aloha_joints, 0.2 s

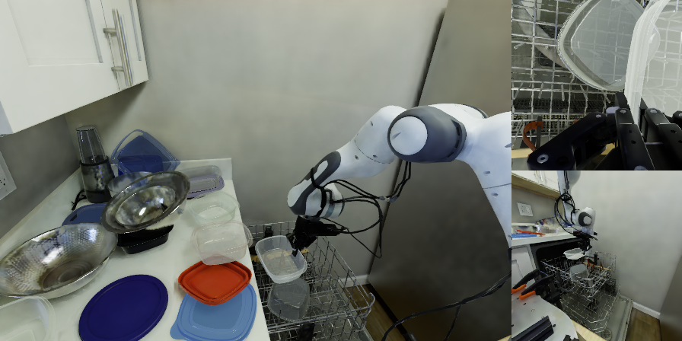R joints 7 41 5 -111 22 151 -11, 590 146 -146, -4 22 -98, -5 97 22, 10. Camera -81 528 551, 87 -27 -42, -29 -96 2
[0.123, 0.709, 0.080, -1.933, 0.392, 2.637, -0.199, 0.11]

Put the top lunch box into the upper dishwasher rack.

[0.112, 0.841, 0.100, -1.846, 0.403, 2.705, -0.226, 0.00]
